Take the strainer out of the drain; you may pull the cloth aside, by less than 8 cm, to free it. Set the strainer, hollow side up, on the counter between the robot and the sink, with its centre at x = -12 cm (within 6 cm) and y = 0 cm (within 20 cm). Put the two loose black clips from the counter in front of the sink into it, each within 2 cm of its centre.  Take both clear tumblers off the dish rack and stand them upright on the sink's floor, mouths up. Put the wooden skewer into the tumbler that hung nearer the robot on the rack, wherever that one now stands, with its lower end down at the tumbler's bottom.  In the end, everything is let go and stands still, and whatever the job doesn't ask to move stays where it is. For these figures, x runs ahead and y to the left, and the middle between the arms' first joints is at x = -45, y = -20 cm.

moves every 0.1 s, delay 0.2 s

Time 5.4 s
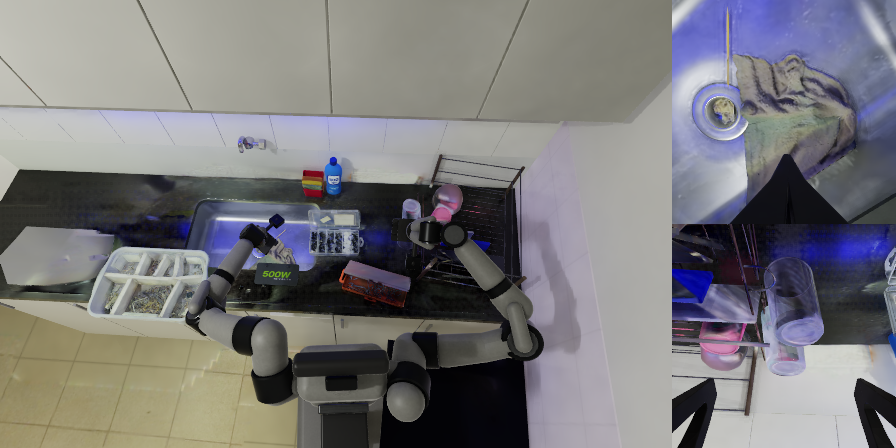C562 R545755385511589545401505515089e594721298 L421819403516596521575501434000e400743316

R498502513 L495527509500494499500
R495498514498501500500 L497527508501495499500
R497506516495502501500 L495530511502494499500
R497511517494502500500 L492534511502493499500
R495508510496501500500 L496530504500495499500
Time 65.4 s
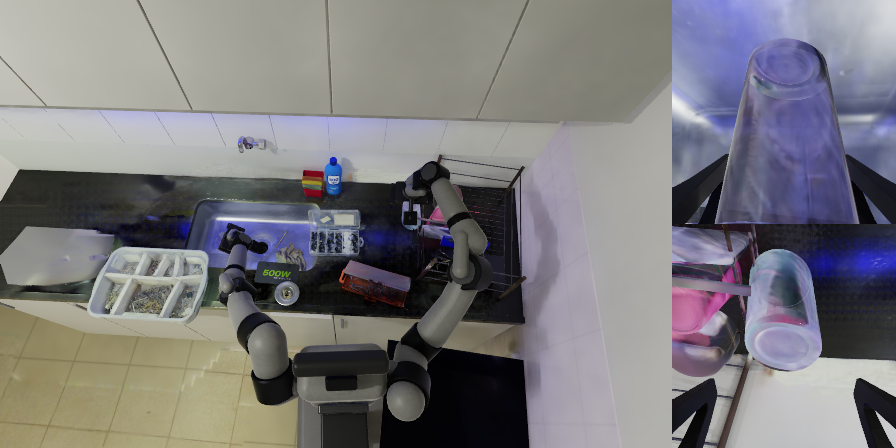C562 R549766419516595526402513513088e566706331 L370834413445581520476508403069e418745330

L500501500
L501503499
L503505498
L504507497
L504508497
L504508497
L503508497
L503507498
L504507499
L504507500
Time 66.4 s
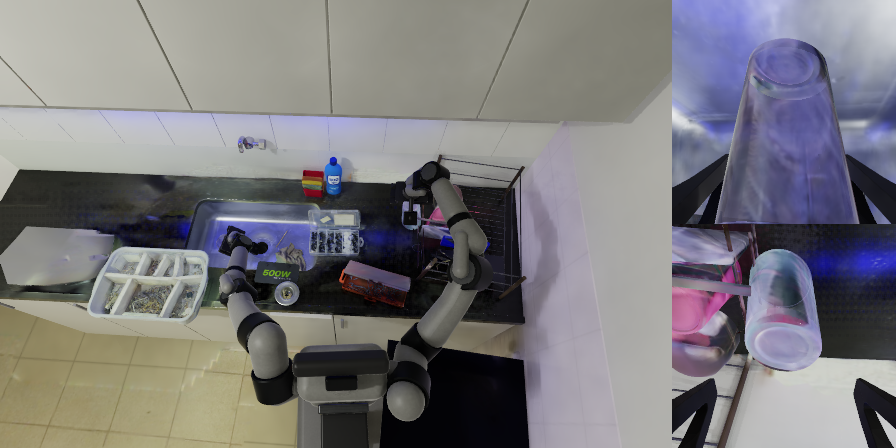C562 R549766419516595526402513513088e566706331 L371837411444581519476507403069e418746329

L503507500
L502507499
L502508498
L502508498
L504508498
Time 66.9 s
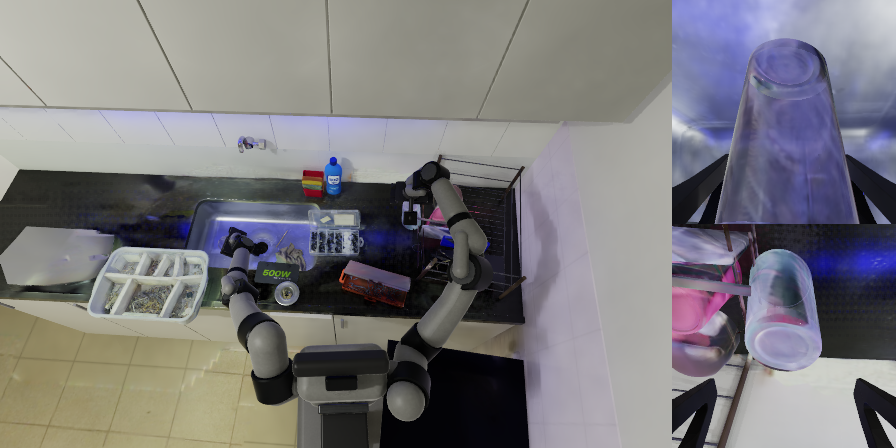C562 R549766419516595526402513513088e566706331 L371839411444581519477507403069e419748329

L503508498
L503509498
L504511497
L504512495
L505513494
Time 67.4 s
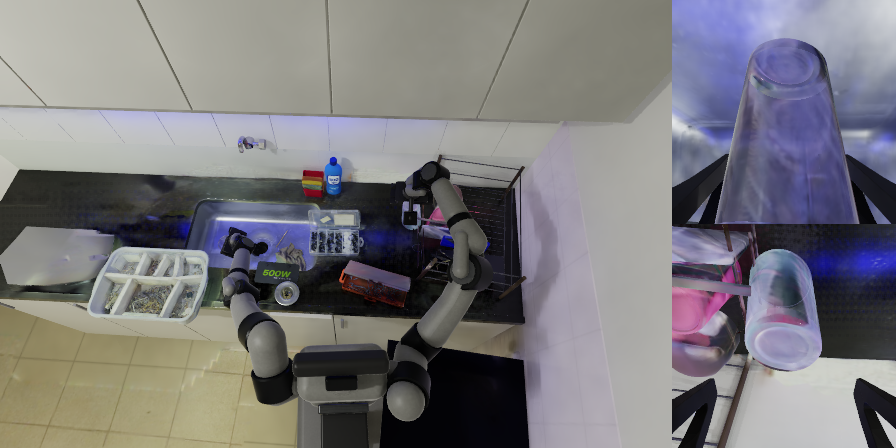C562 R549766419516595526402513513088e566706331 L371839412443580521477508403069e419749329

L500500500500500500490
hold
hold
L501502499
L501502499500500500520
L501502499500500500520
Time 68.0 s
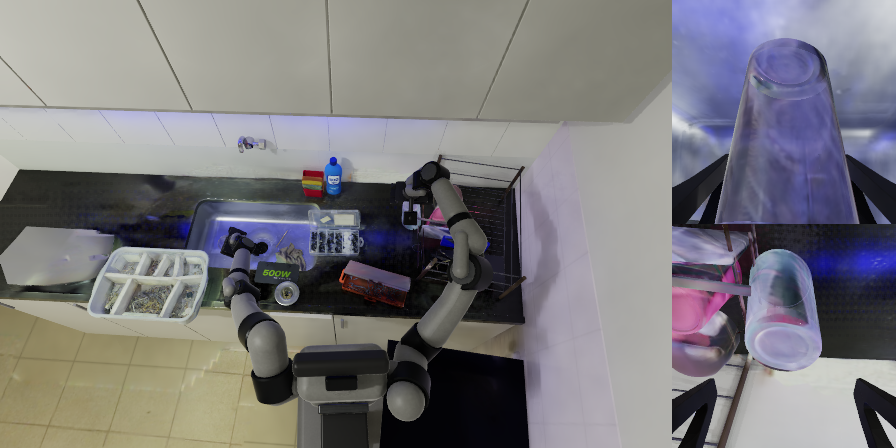C562 R549766419516595526402513513088e566706331 L371839412443580521477509403069e419749329

L500502499500500500516
hold
hold
hold
hold
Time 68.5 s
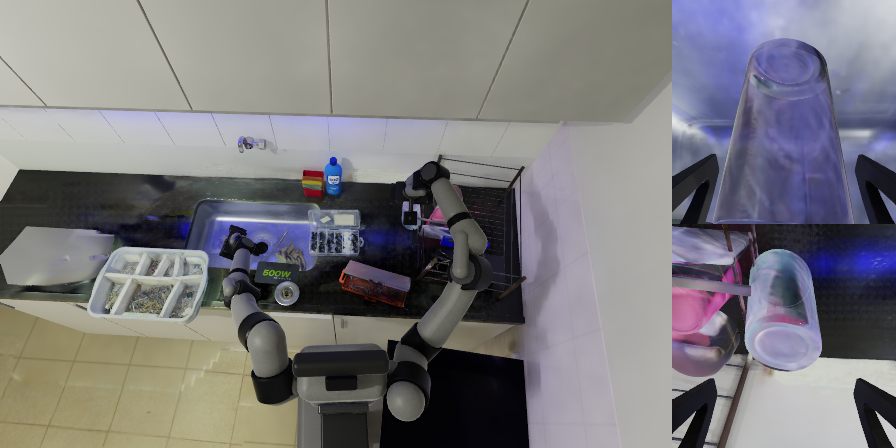C562 R549766419516595526402513513088e566706331 L371839412443580521477509403087e419748329

L501490500
L501480500
L500466504
L498455509503499501500
L504454506
L510458501
L507474500
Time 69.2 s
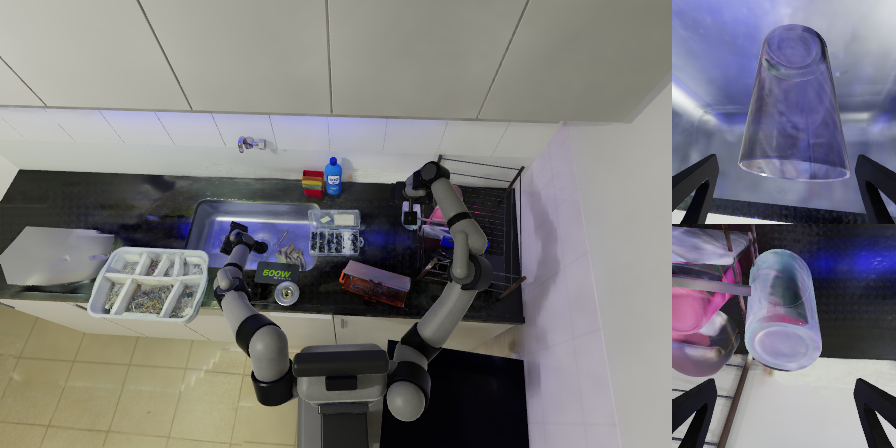C562 R549766419516595526402513513088e566706331 L375828413444580522475509404087e415739328

L499487501
L496498498
L498502496
L499502496
L499501496
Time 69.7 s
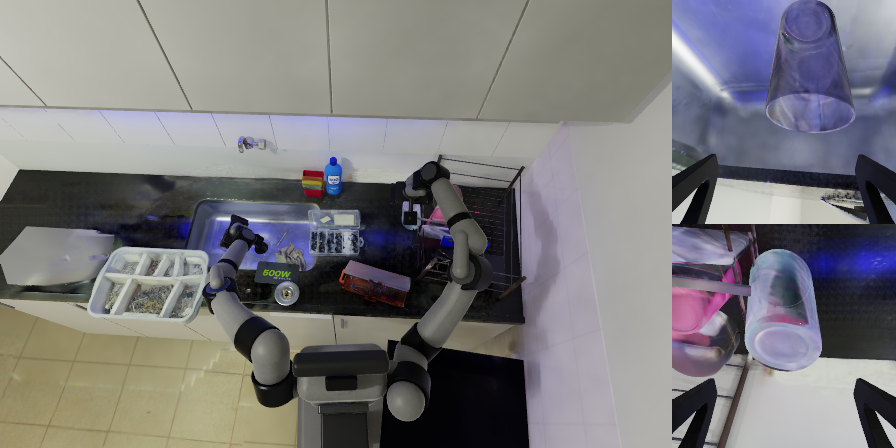C562 R549766419516595526402513513088e566706331 L377820414444580523474510404087e411732326

L499501497
hold
L501501500
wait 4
L506501500502494494460
L512501500504489489460
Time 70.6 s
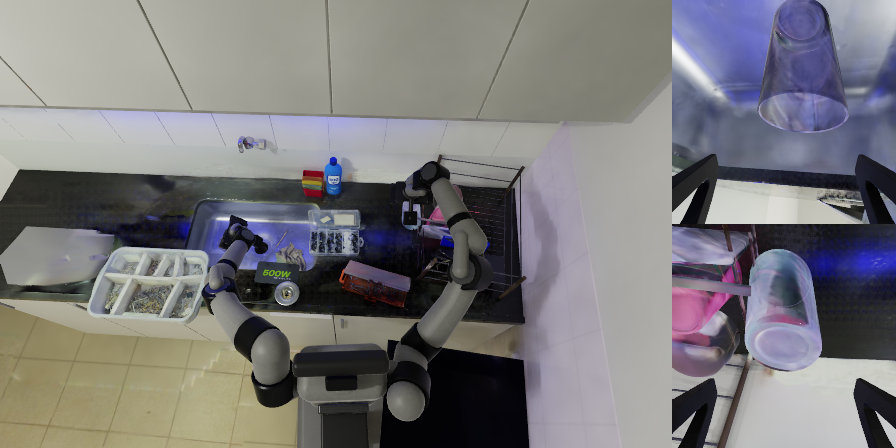C562 R549766419516595526402513513088e566706331 L376821413444580522476509403087e410733326

L516501501506486486460
L515500501506486486468
L512501499505486486484
L511501499505486486495
L513501499506486486500
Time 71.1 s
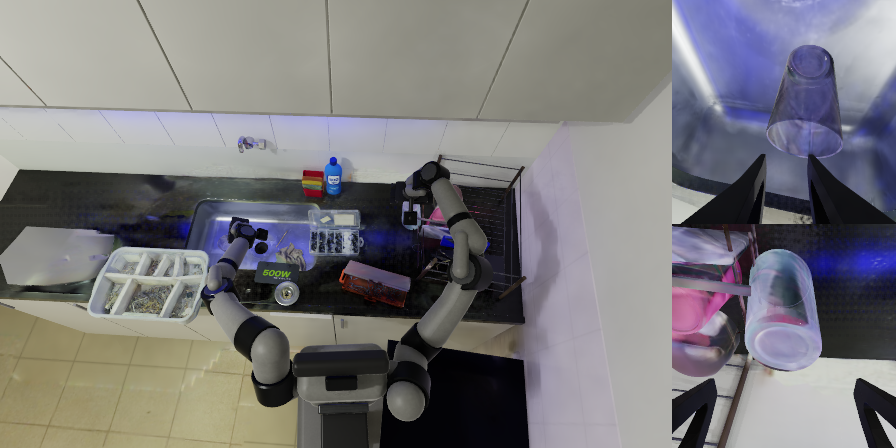C562 R549766419516595526402513513088e566706331 L383821413458589518500520402020e409733325

L514501500506486486500
L513503501506487486500
L513502503507487487500
L514504503507486487500
L515506504506486486500
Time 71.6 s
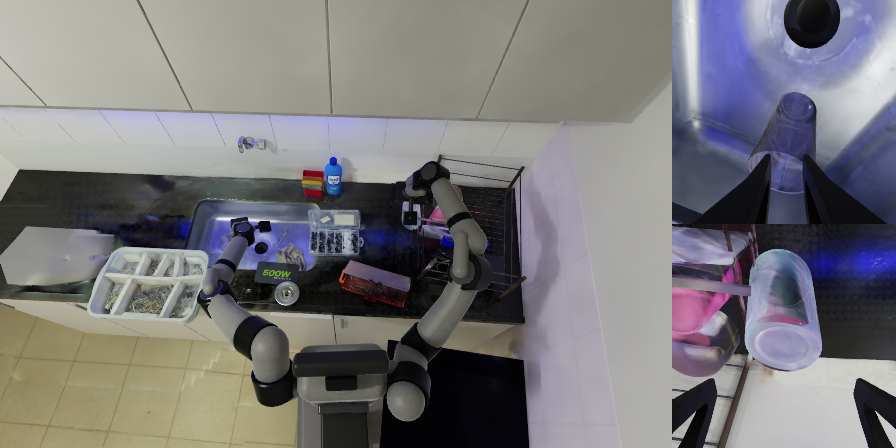C562 R549766419516595526402513513088e566706331 L391823413477596519530525408020e407735324

L516508505506486486500
L517509506506486487500
L521512507507487487500
L524515508507487486500
L523518508506487486500
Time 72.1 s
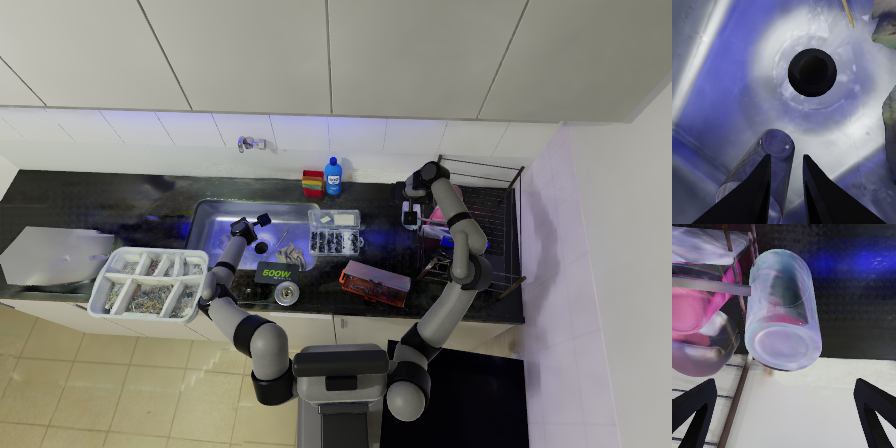C562 R549766419516595526402513513088e566706331 L398826415495597525558524422020e407741323

L522520508505486487500
L524525510505486487500
L525528510505486486500
L517520506503491491500
L517517506503493493500
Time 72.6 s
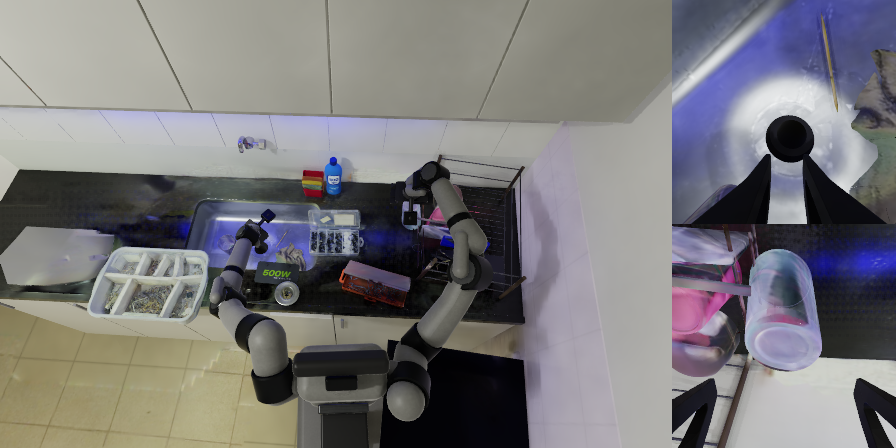C562 R549766419516595526402513513088e566706331 L409835420511593536579514441020e412750325

L515515510505491493500
L516515511505491492500
L513513503502495495500
L510511503502496496500
L506507506503495497500
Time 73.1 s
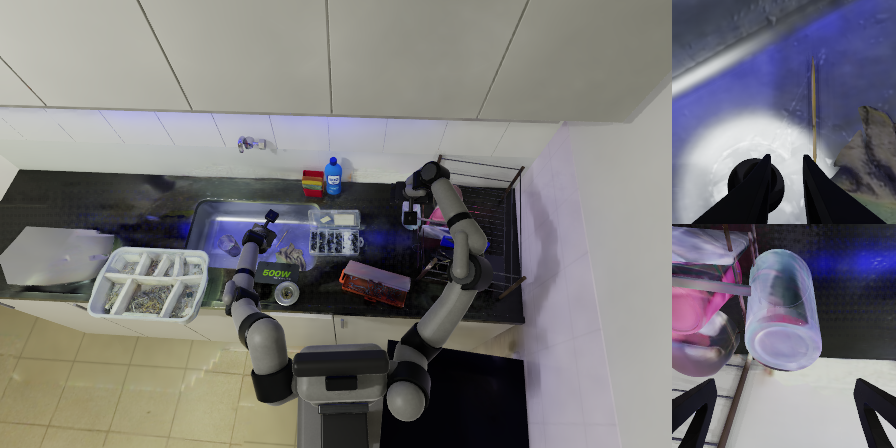C562 R549766419516595526402513513088e566706331 L417843423518589542587505451020e419756327

L504507506503495497500
L507508504502496497500
L506507503501497498500
L504505503501497499500
L504504504502498499500
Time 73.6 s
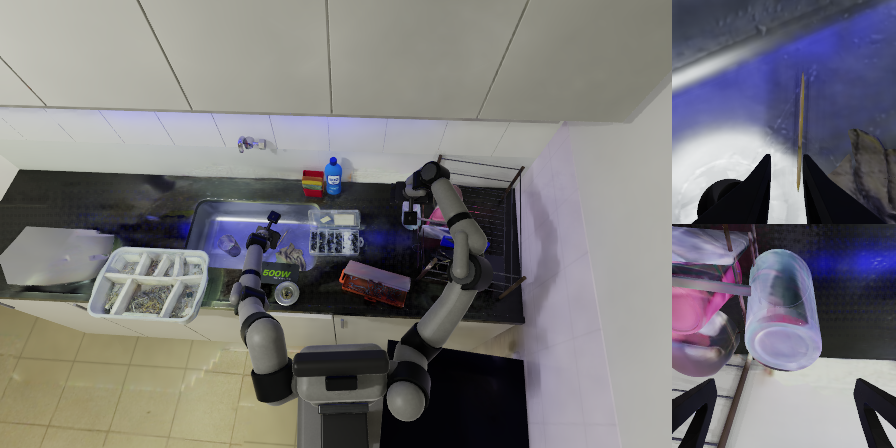C562 R549766419516595526402513513088e566706331 L419846425521586546590501457020e424758329

L504502505502498499500
L503504502501497499500
L503504501
L501502502
hold
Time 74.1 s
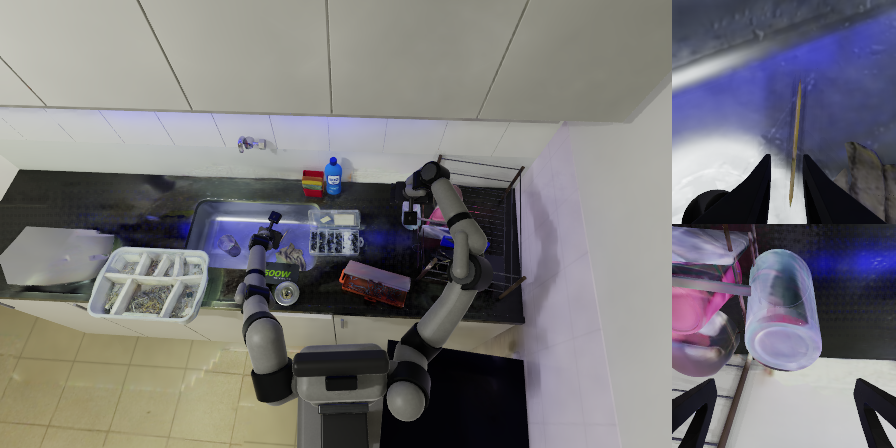C562 R549766419516595526402513513088e566706331 L421848426522585548592499460020e427758330

hold
hold
hold
hold
hold
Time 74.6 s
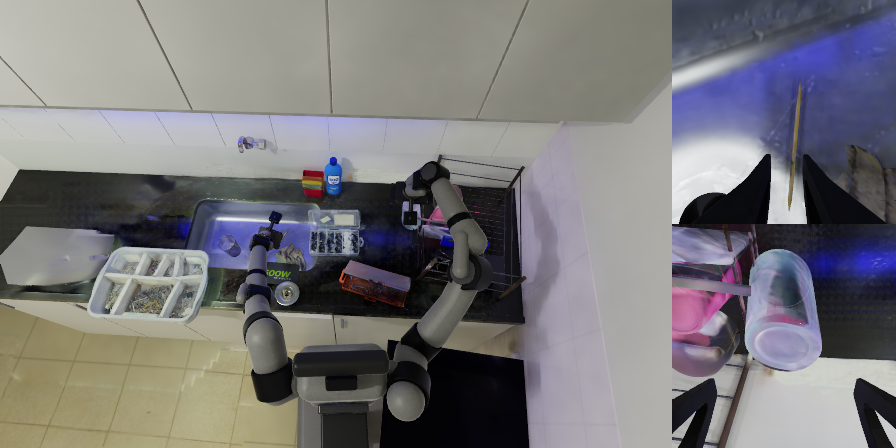C562 R549766419516595526402513513088e566706331 L421848426521585548592500460020e428759330

hold
L499502500501499499500
L498504499501498499500
L498507497500497500500
L499508496
L499508497500497500500
L499507498
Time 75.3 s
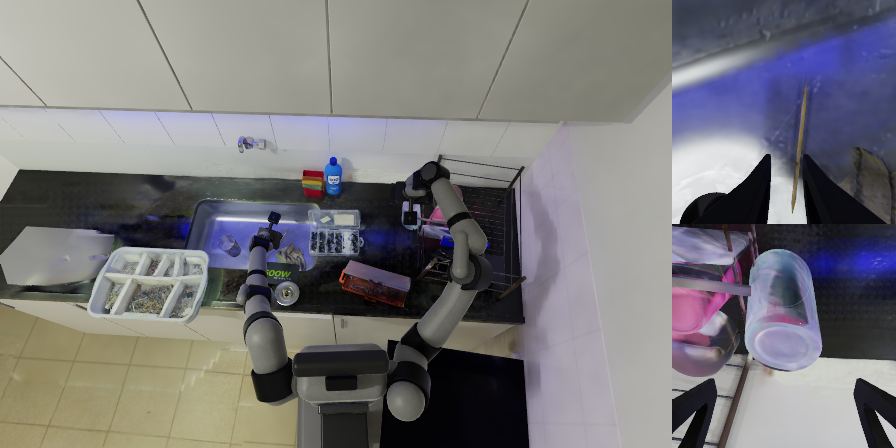C562 R549766419516595526402513513088e566706331 L420849426520585550593500463020e428759330

L499508497500497500500
L501507497
L501507497499498500500
L501507496
L502508495499498499500
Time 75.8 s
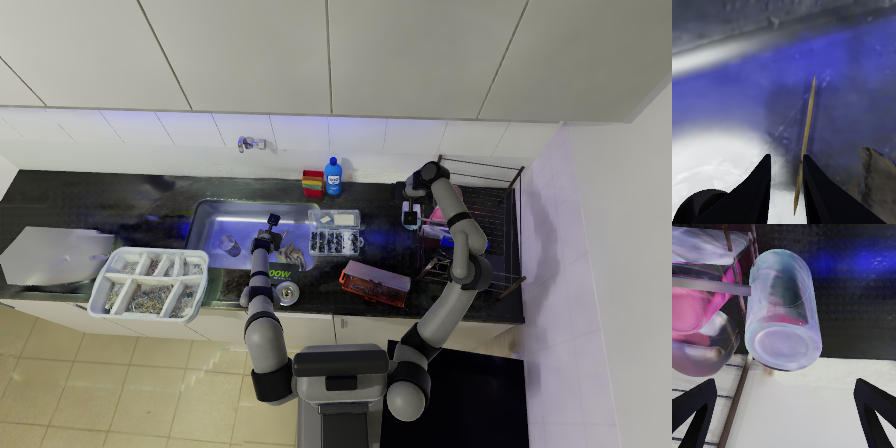C562 R549766419516595526402513513088e566706331 L419851426517584551595501467020e430761330

L502507496
L502506496
L502506496
L501505496
L499504496
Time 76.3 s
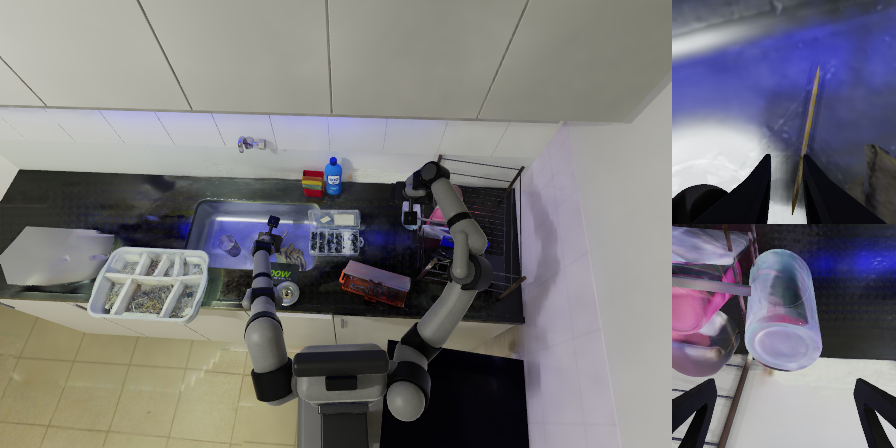C562 R549766419516595526402513513088e566706331 L420854425517584551595499469020e431762330

L500504496
L496504496
L496503497
L499505496
L499507495
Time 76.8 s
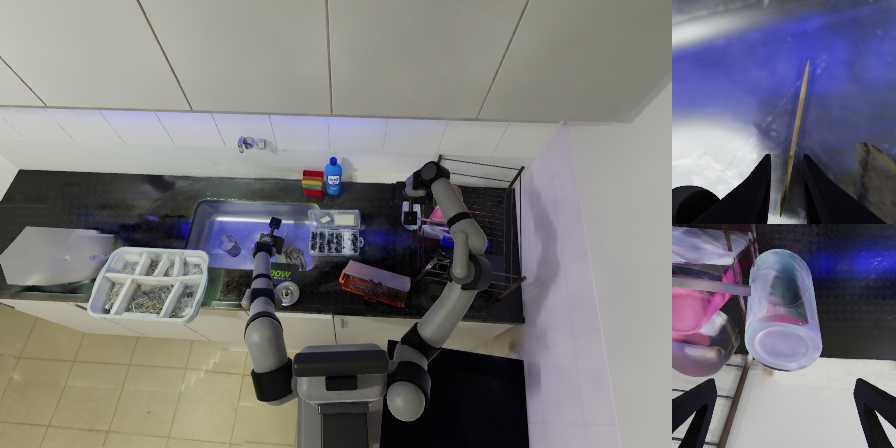C562 R549766419516595526402513513088e566706331 L421855424518584551595499469020e431763330

L499508493
L500500500
L500500500500500500500
hold
L504502499
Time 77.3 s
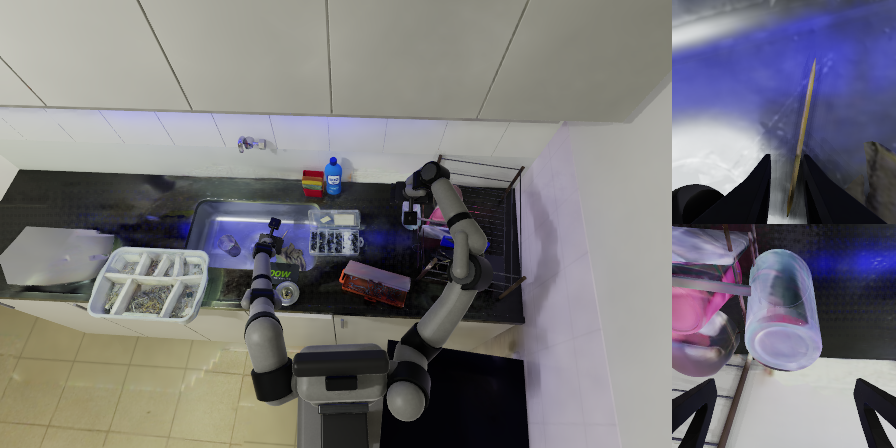C562 R549766419516595526402513513088e566706331 L419855424516584552595501470020e431763329

L501503498
L501504496
L502504496500500499480
L501504496499500500480
L498504496499500501492
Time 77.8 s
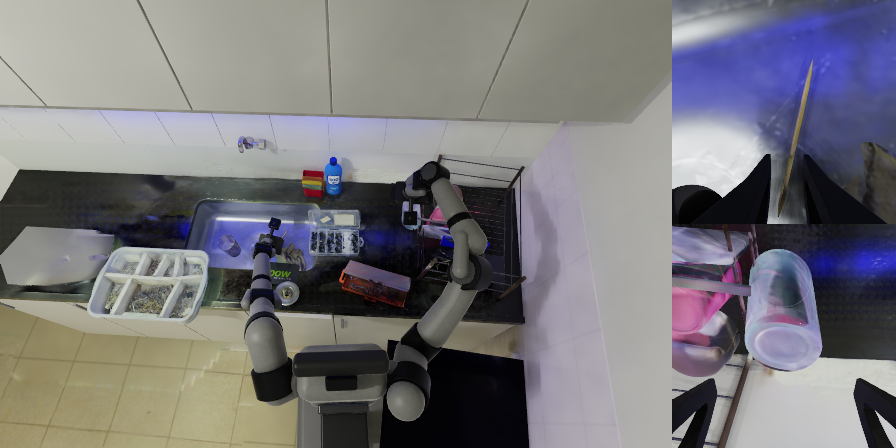C562 R549766419516595526402513513088e566706331 L421855424518583553595499469009e430763329

L498504496
L499504497
L500504497
L499493502
L499482508
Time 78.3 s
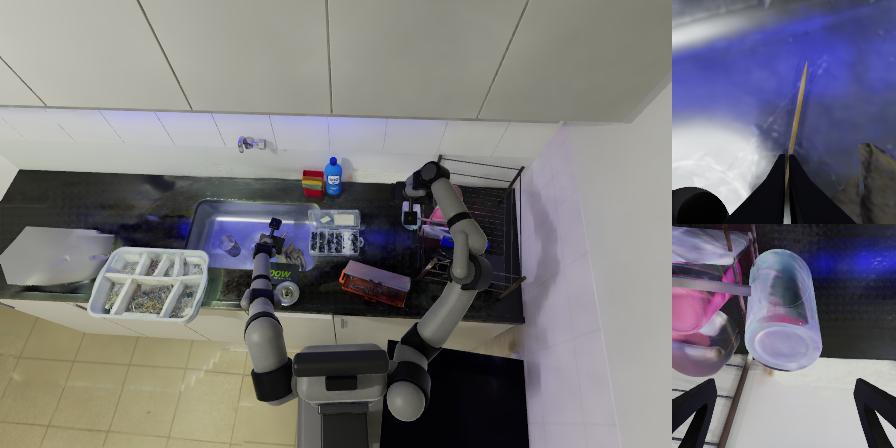C562 R549766419516595526402513513088e566706331 L420855424517583553595500469003e430762329

L495473515
L491464522
L494473517
L499486509
L501497501
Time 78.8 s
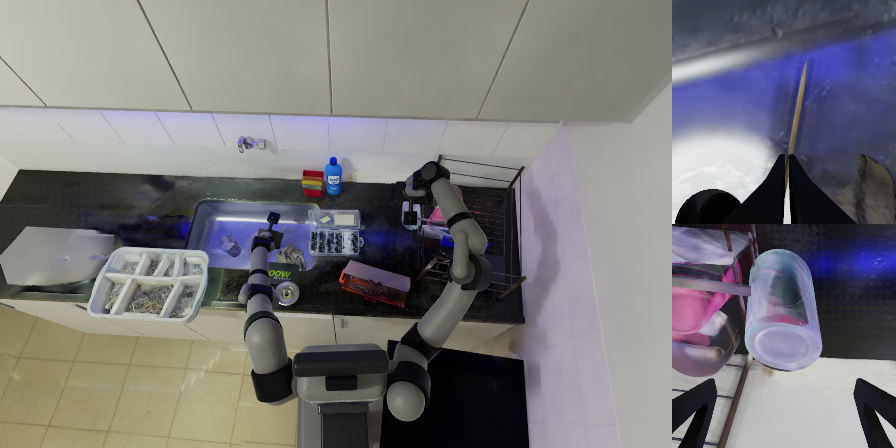C562 R549766419516595526402513513088e566706331 L419846429516583553595501469003e429758331

hold
hold
L498497502
L500498501
L501498501
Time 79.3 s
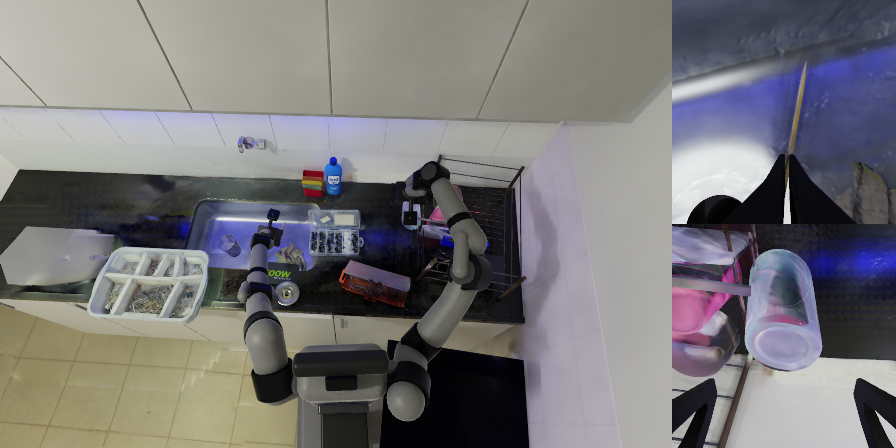C562 R549766419516595526402513513088e566706331 L419846429516584552595501469003e429757332

L502499501
hold
hold
hold
hold
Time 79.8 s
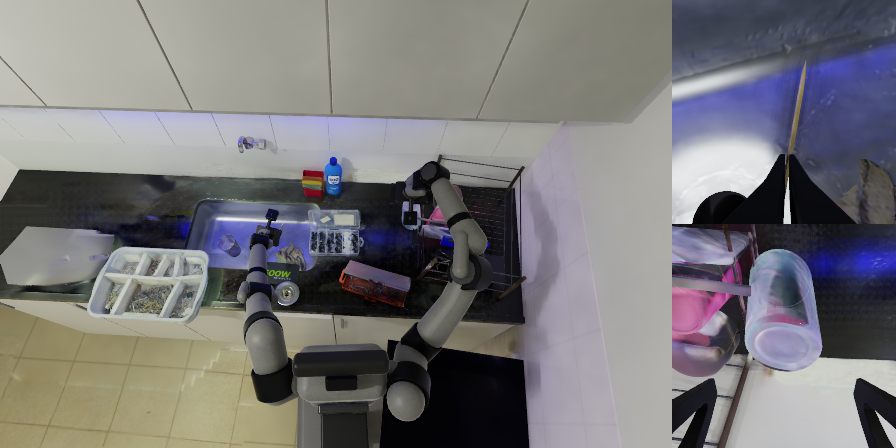C562 R549766419516595526402513513088e566706331 L419846429516584552595501469003e429757332

hold
hold
hold
hold
L493489496498506505498
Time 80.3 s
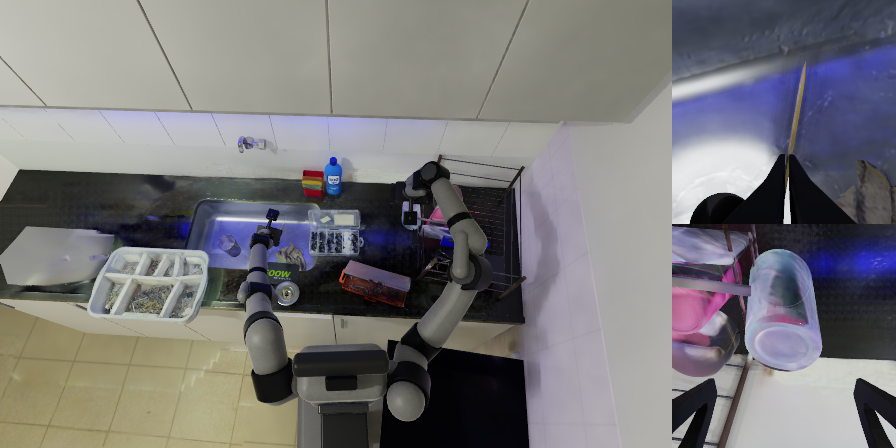C562 R549766419516595526402513513088e566706331 L419846429517584552595500469003e427755332

L487478492495511510498
L475467494495512514498
L464460499497510516498
L472463497497512515498
L479468494496513513498
L482470493495513512498
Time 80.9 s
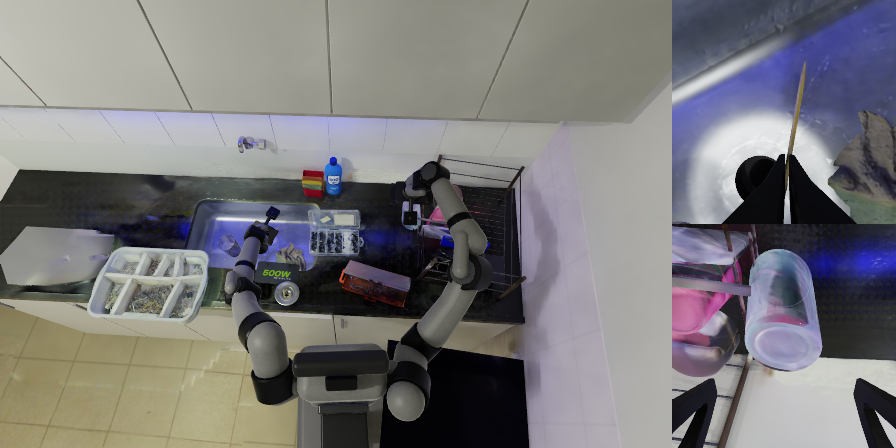C562 R549766419516595526402513513088e566706331 L413835424509591540584514448003e419745330

L480469494495513513498
L477470494495513514498
L478473494495513514498
L480477495495513513498
L480478496495513513498
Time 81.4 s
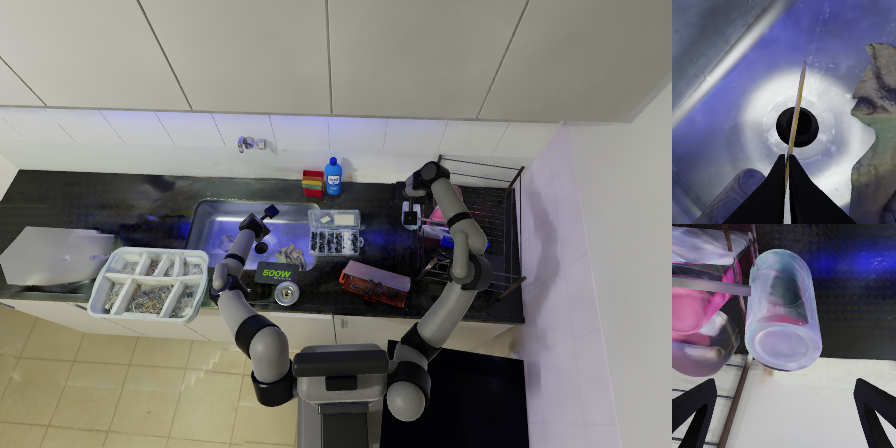C562 R549766419516595526402513513088e566706331 L406823419497596528566523428003e413735328

L479480497495514513498
L481482498495515513498
L480485498495514513498
L479488497495513513498
L477490496495513513498
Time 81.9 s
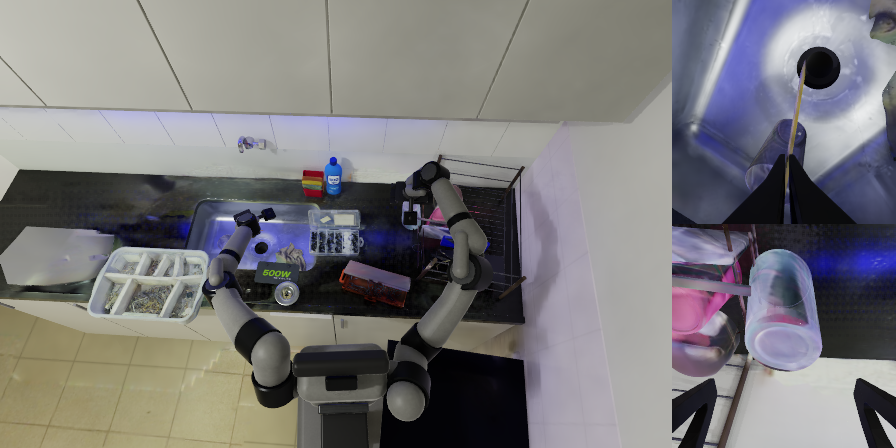C562 R549766419516595526402513513088e566706331 L397815416481596520541526412003e412727328

L475491496494513513498
L474492497494513513498
L475493499494514513498
L478495499494514512498
L476497498494513513498
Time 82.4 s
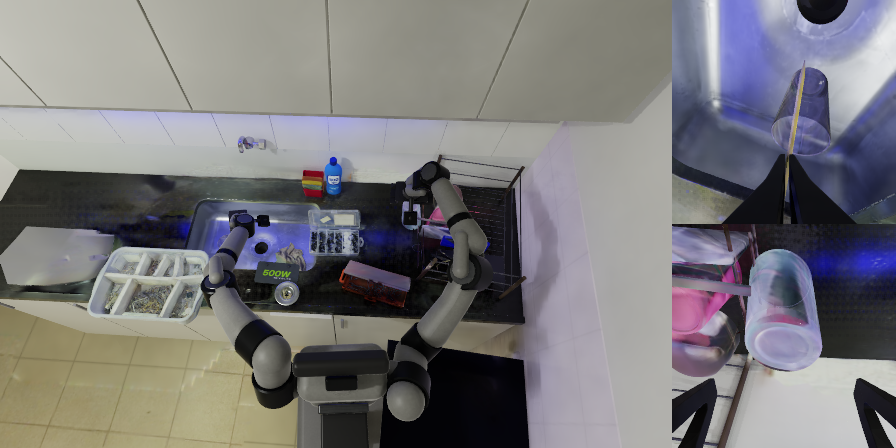C562 R549766419516595526402513513088e566706331 L386812414464592516513522403003e412724327

L477498498494513513498
L478498498494514512498
L481498499494513511498
L482497500496511510498
L485497501497509508498
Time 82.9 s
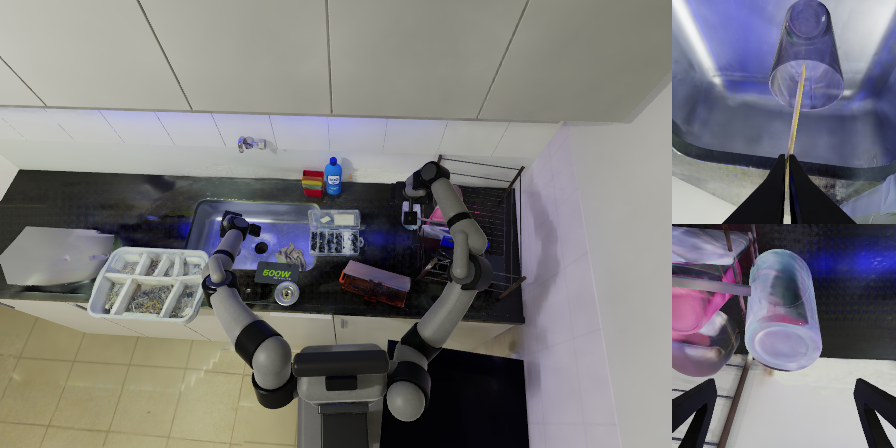C562 R549766419516595526402513513088e566706331 L375811413449585515487510401003e413724327

L493498501498506504498
L494498502499505504498
L494498502499505504498
L494499502499505504498
L494499501499505503498
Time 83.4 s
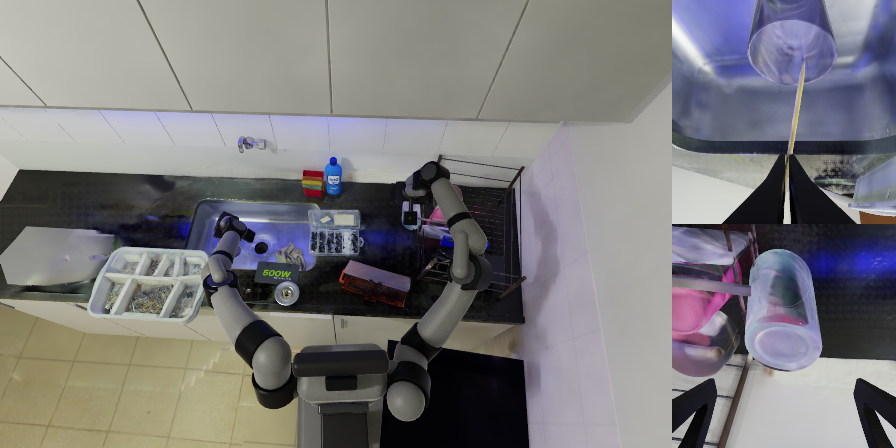C562 R549766419516595526402513513088e566706331 L370810412442580516478503403003e413724327

L494499501499506503498
L493499501499505504498
L493498501499504504498
L495499501500503502498
hold
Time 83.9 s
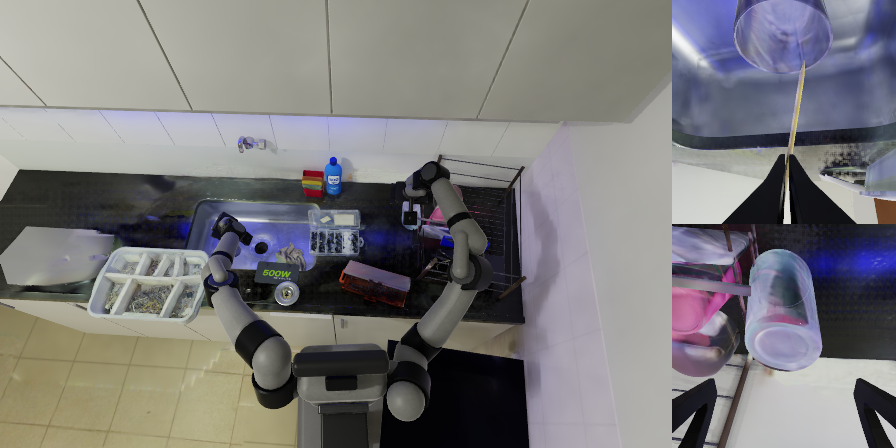C562 R549766419516595526402513513088e566706331 L367810412438577517472499404003e414724327

L501500502
hold
hold
hold
hold
